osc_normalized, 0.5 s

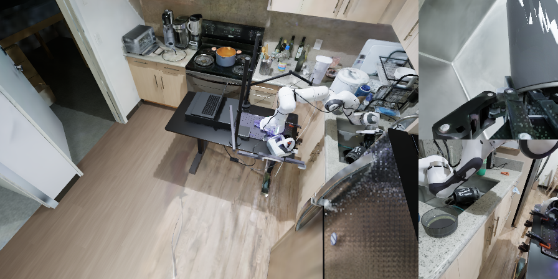R 756 -56 -74, 4 -81 -58, -59 45 -67, 9. Camera -202 -1420 1326, -19 61 -77, 95 30 0

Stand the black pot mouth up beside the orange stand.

[0.016, 0.002, 0.240, -0.001, 0.002, -0.003, 1.00]
